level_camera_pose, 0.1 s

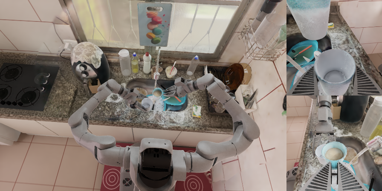R 164 1048 597, -69 71 16, 22 -1 98, 14. L 34 1194 576, 77 62 -15, -19 0 -98, 97. Camera 1420, 0 88 48, 100 -1 0
R541762399431571516522499598014 L508798394577562485481500402097

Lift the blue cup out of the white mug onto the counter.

R549764403433571523533500594000 L509798394577561485481500402091
